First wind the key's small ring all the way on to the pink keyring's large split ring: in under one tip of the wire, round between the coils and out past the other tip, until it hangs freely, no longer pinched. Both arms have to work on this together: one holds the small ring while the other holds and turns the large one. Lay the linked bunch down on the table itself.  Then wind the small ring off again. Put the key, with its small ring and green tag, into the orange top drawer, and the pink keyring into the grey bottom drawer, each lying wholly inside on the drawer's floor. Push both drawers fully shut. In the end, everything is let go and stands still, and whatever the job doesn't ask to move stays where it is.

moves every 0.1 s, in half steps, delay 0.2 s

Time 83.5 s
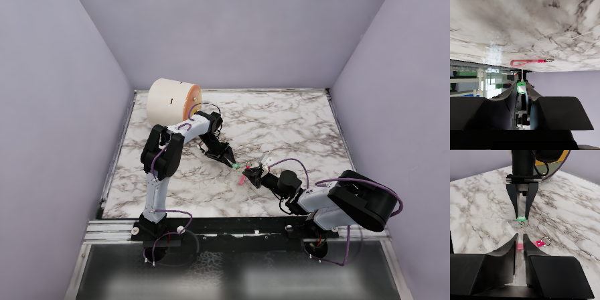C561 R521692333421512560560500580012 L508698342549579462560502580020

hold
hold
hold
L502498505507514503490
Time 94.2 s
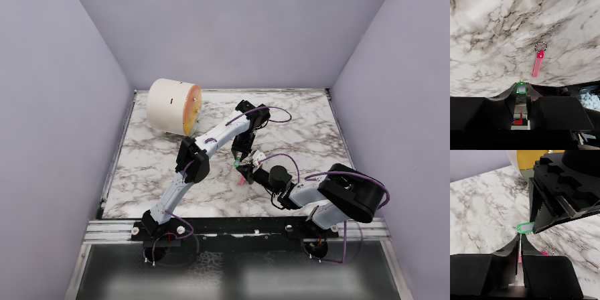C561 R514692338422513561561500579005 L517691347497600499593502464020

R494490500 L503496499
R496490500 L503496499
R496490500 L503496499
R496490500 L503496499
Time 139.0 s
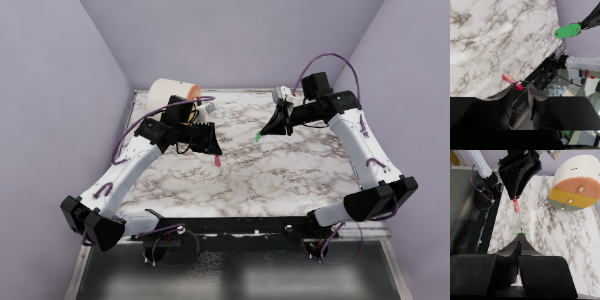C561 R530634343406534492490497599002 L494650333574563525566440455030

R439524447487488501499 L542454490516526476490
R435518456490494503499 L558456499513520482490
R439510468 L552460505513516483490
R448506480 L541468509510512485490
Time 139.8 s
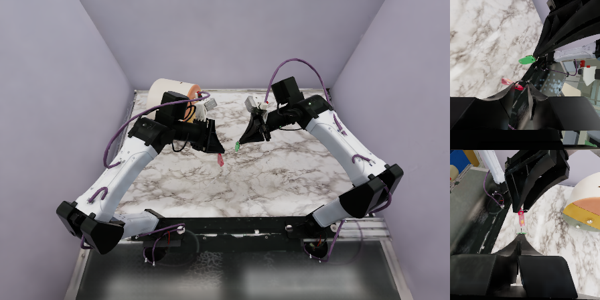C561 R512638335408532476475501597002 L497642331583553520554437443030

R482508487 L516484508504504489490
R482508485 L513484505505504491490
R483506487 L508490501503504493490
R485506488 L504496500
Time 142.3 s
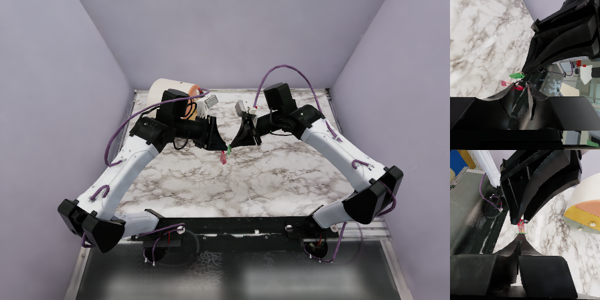C561 R506640333408532479478501598002 L500640332586548519549436441030

L504508500525514507490
L504508500535520509490
L506508500543524510490
L506508500544524508490
L504508501546524509490
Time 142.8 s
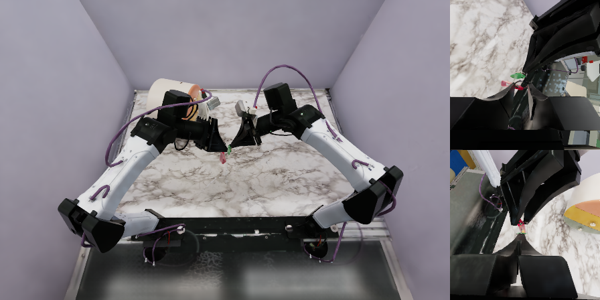C561 R506640333408532479478501598002 L500641332586548518547442434030

L503500503547524507490
L505492504549522506490
L505486504540516502490
L503484503530510501490
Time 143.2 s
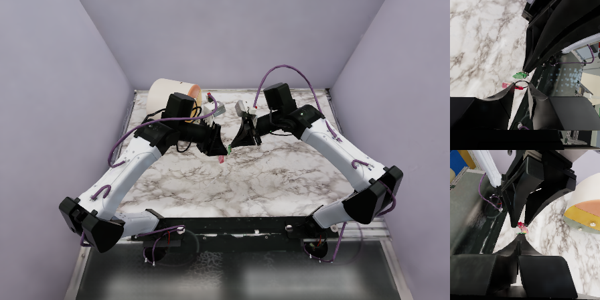C561 R506640333408532479478502598002 L501644331585550516541455421030

L500480504522506498490
L500478504519504496490
L501478503517504496490
L501476503517502496490
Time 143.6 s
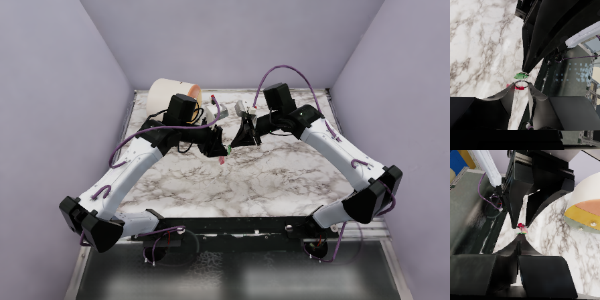C561 R506640333408532479478502598002 L501645332584551516538463415030

L502478501514502497490
L502482501510502497490
L502490501
L501496503
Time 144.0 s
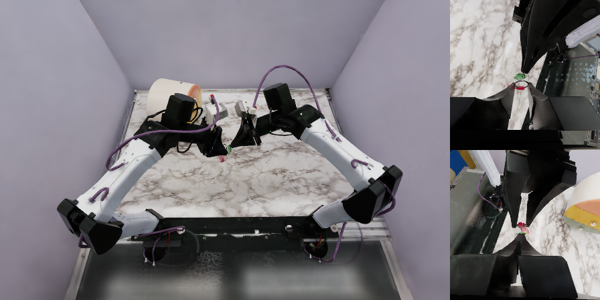C561 R506640333408532479478502598002 L501643332585549517537467413030

L501496503
L501496503
L501496503
L501496503
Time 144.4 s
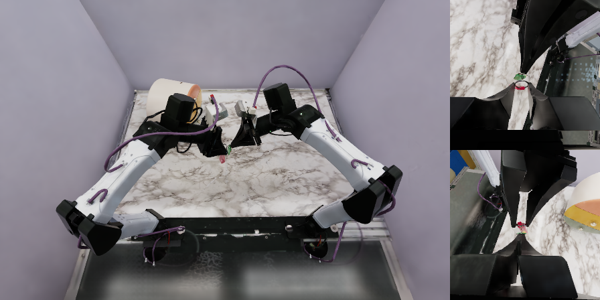C561 R506640333408532479478502598002 L501643332585549518536469412030

L501496503
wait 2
L500504500
L500506500
L500506500
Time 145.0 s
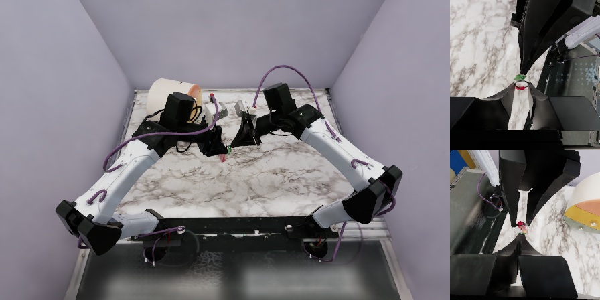C561 R506640333408532479478502598002 L501642332586548518536469412030

L500506500
hold
hold
hold
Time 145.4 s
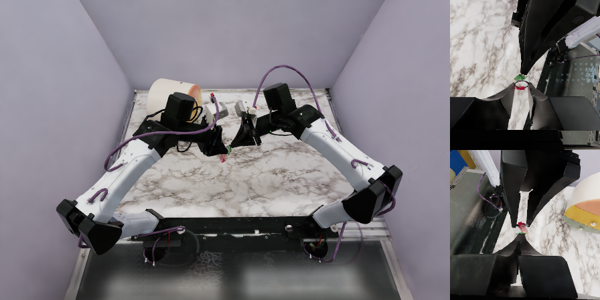C561 R506640333408532479478502598002 L501642332586548518536469412030

L501504498504502501490
L503504499511506504490
L504506500518508505490
L504506500521510506490
L504506500523510507490
L502504501523510507490
L502504501524510505490
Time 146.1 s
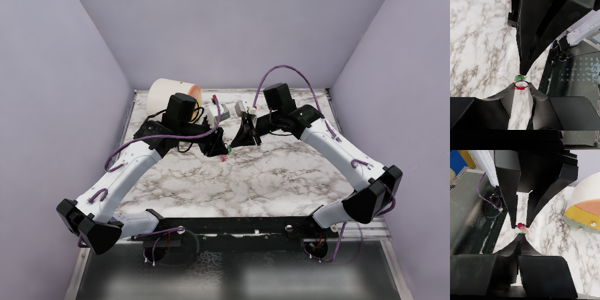C561 R506640333408532479478502598002 L502643332585549518533474409030

L502504501524510505490
L500502500524510505490
L500502500526510505490
L500502500526510505490
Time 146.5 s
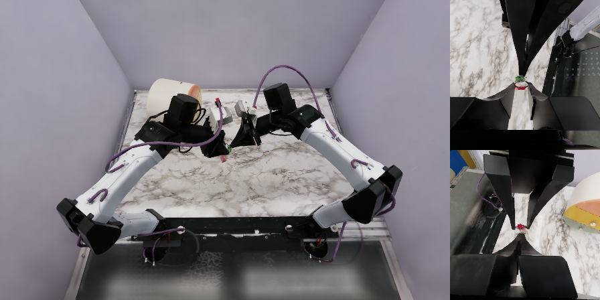C561 R506640334408532479478502598002 L502643332585550517529483406030

L497502501526510505490
L497502501528510504490
L496502499528512504490
L496502499530512505490
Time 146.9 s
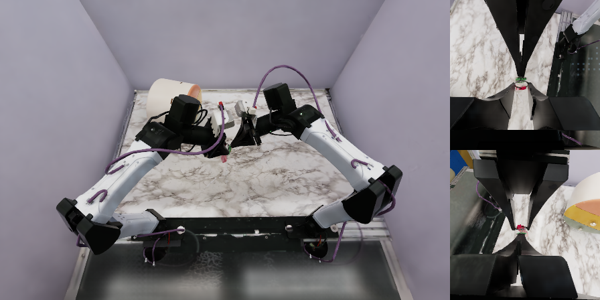C561 R506641334408532479478502598002 L503643332585550517524492403030

L497502497530512505490
L498504495530514505490
L498504495532514506490
L498504495530514505490
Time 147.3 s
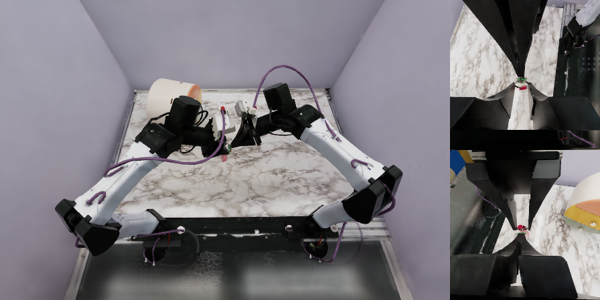C561 R506640333408532478478502597002 L503643332585550518519503402030

L498504495531514503490
L498504493532514501490
L498504493532516501490
L499504491532516501490
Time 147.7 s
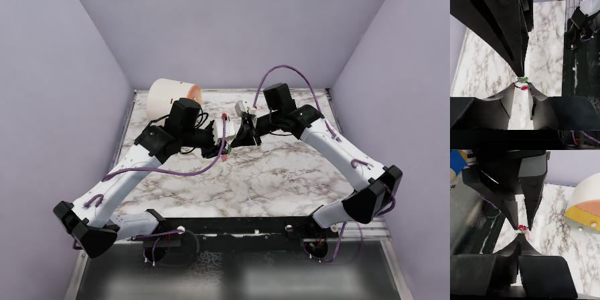C561 R506640333408532478478502597002 L503643332585550519513516402030

L499504491529516502490
L499502491523512500490
L500500494517508500490
L500500496511504498490
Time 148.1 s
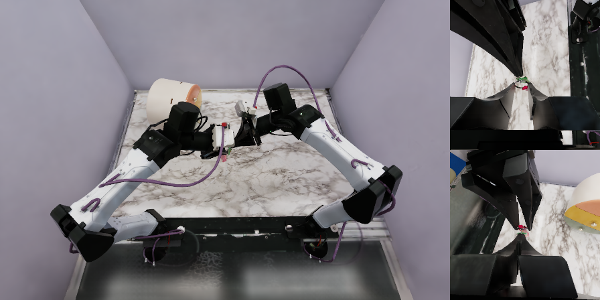C561 R506640333408532478478502597002 L503644332585548519506528404030

L500502496507504498490
L500502496505502498490
L498502495
L498500495
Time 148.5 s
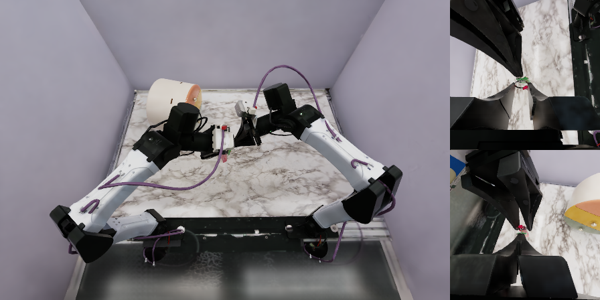C561 R506640333408532478478502597002 L503644332586548519504532405030

L500498496
hold
hold
hold
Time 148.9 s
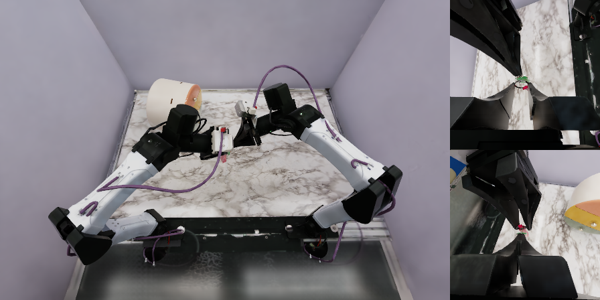C561 R506640333408532478477502597002 L502644331586547520504533406030

hold
L501498498515506501490
L499498497528514500490
L499496497540518500490
L500494500549520500490
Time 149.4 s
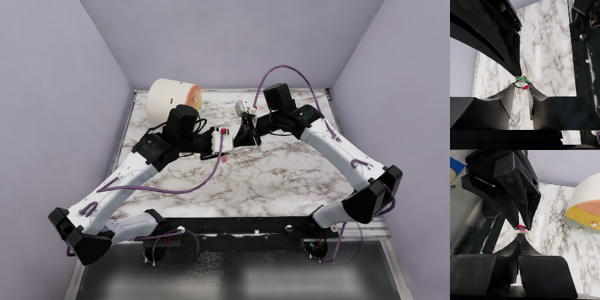C561 R506640333408532478477502597002 L502644331587546520502536407030

L501492503551522500490
L500490504553522501490
L502492507548516497490
L502494505541514492490
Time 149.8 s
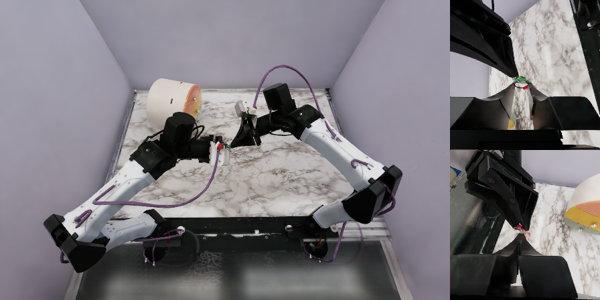C561 R505640333408532478477502597002 L502644330589542520493555417030

L503494503539512487490
L505492504535510486490
L506492507530508473490
L506494507523504462490
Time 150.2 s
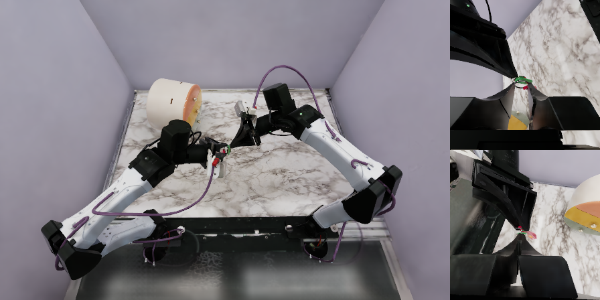C561 R505640333408532478477501597002 L502645330591535522490571430030

L509494505518504451490
L509492505512502447490
L509488505505502459490
L507486505499502474490
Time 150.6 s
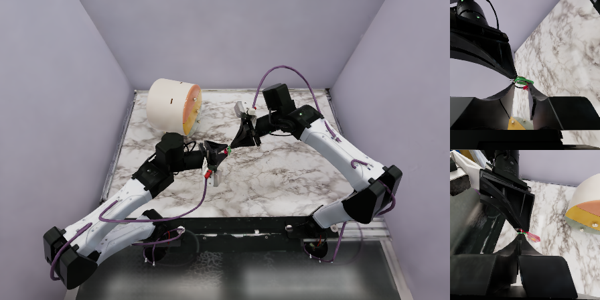C561 R505641333408533478477502597002 L503647330596516523501581442030

L504484506497502486490
L504486506497502492490
L502494505496502494490
L502498505495500496490
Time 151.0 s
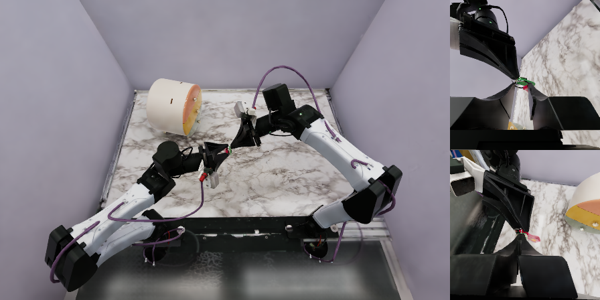C561 R505641333408533478477503597002 L503646330597503523511582444030

L502498505
L502500505
hold
hold
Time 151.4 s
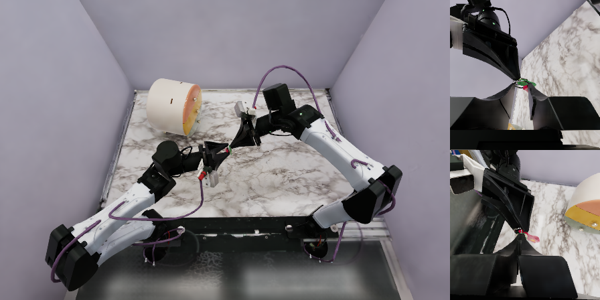C561 R506641333408533478477502597002 L504645330597501523512581442030

hold
hold
L500502500499500502514
hold
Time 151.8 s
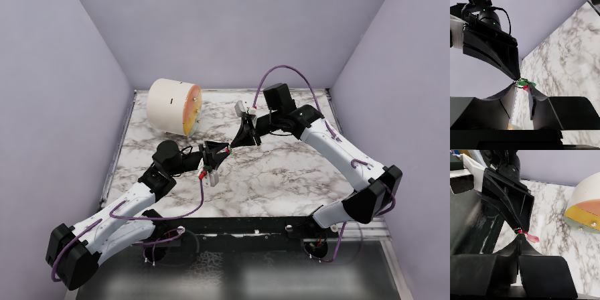C561 R506641333408532478478502597002 L504645330597501523513581442030

hold
L499502502499500502489
L499504502499498502488
L499502502499498502491
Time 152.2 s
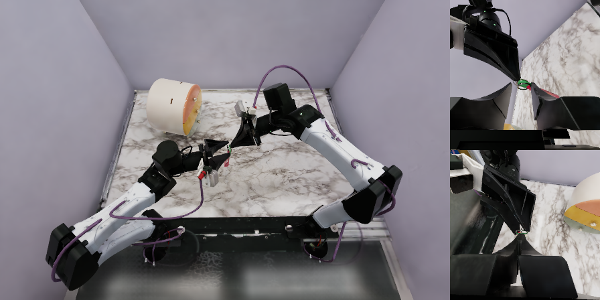C561 R506640333408532478478502597002 L504645330598501522513581442041

L499504502
L499504504
L499504504
L497504501499498502509
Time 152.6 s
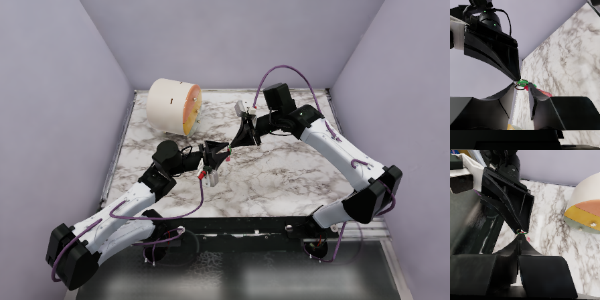C561 R506640333408532478478502597002 L504645330598500522513581443032

L497504501499500502509
L492502499494500498515
L486498497489500494509
L484498498476500489514
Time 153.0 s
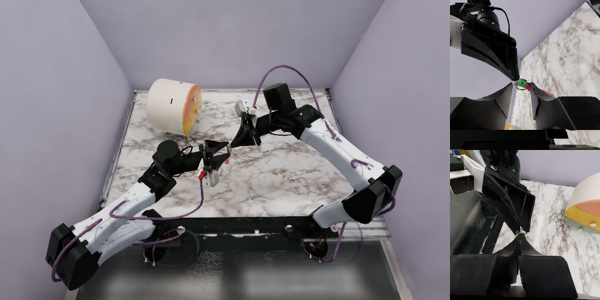C561 R506640333408532478478502597002 L504645330598502522512580442041

L483496494466502483509
L491498490455504479506
L495498490449506476500
L500500489448508474500
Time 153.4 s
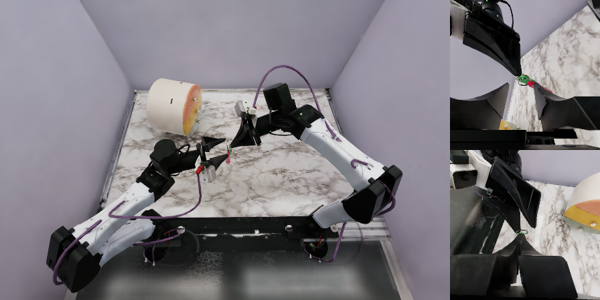C561 R506640333408532478478502597002 L501645332597501525516574435056

L501504492445508475500
L502508494443510474500
L503508493443510474500
L503506493443510474500
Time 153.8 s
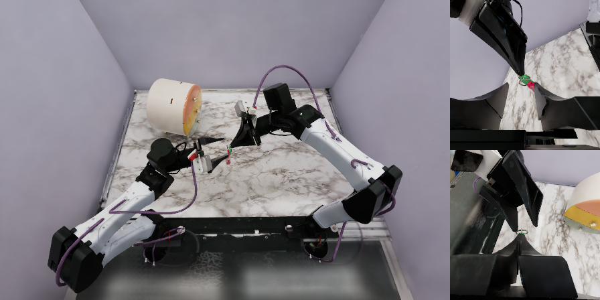C561 R506640333408532478478502597002 L501644332597496525523555420056

L504504491443510474500
L503502493443510474500
L500504494443512474500
L500504494445512475500
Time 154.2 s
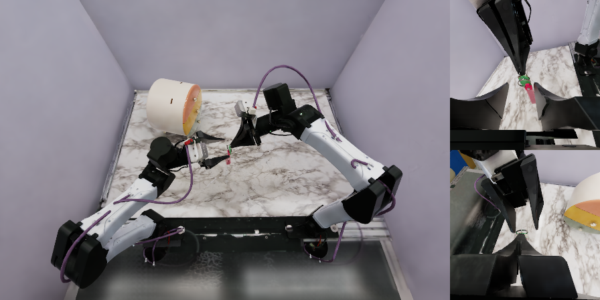C561 R506640333408532478478502597002 L501645332597492524525530408056

L498504493445512475500
L500500489446512473500
L500500489446514473500
L499500491446514473500
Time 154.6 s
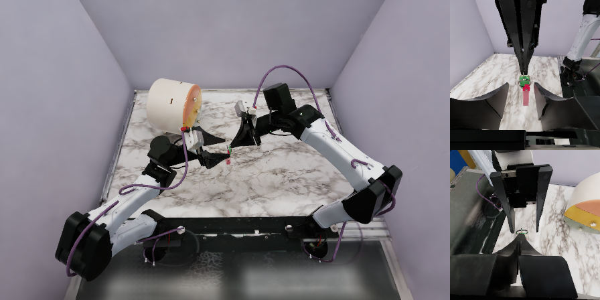C561 R506640333408532478478502597002 L502645333596488524525502403056

L498500493448514474500
L497498490448514474500
L498496489450516475500
L498496489463512479500
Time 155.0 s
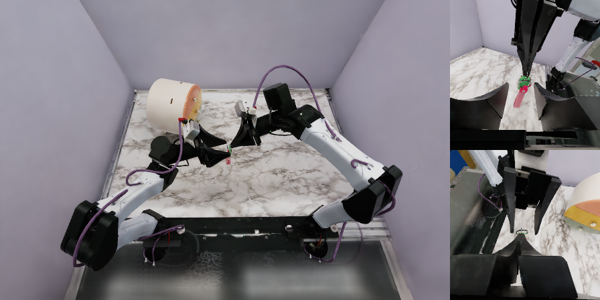C561 R506640333408532478478502597002 L502646334596484524519474405056

L496496488477508487500
L495496485490506492500
L494498487496504494500
L495500490
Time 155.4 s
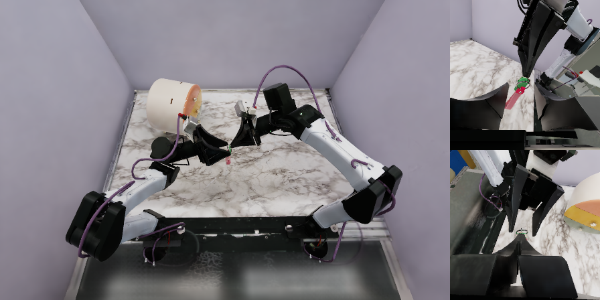C561 R506640333408532478478502597002 L502645334595481523512456411056

L495502492
L497504492
L498502495
hold
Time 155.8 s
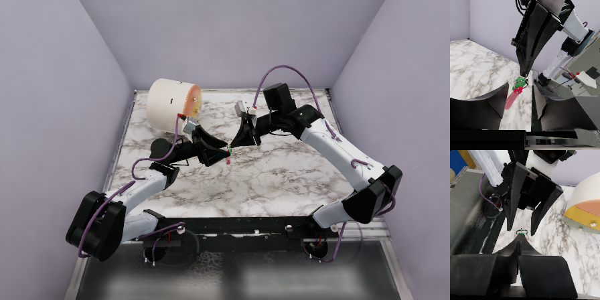C561 R506640333408532478478502597002 L502645333595479522510455411056

hold
hold
hold
hold
